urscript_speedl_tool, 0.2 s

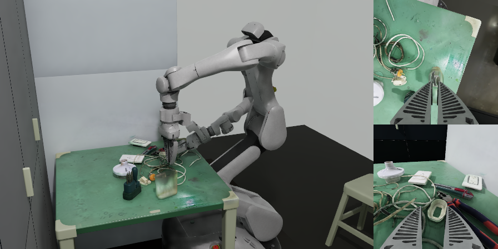R -94 851 1892, -88 47 -5, -6 0 100, 57. L -68 709 1498, 1 100 0, 57 -1 -82, 13. Camera 877, 0 34 94, 100 0 0

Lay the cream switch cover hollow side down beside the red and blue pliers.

speedl(in_tool([0.000, 0.000, 0.011, 0.00, 0.00, 0.00]), a=5) # right
rq_move(135) # right
speedl(in_tool([0.027, 0.025, -0.031, 0.00, 0.00, 0.00]), a=5) # left
rq_move(225) # left
